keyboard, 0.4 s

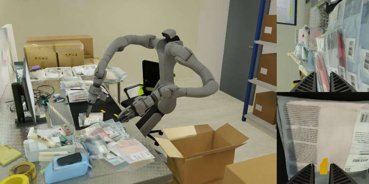R -382 795 1680, -34 94 -5, 17 1 -99, 28. L -114 705 1431, -85 44 -31, 39 90 21, 25. Base. Camera 841, 0 34 94, 100 0 0

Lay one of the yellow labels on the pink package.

R> d15 r20 w3 e3
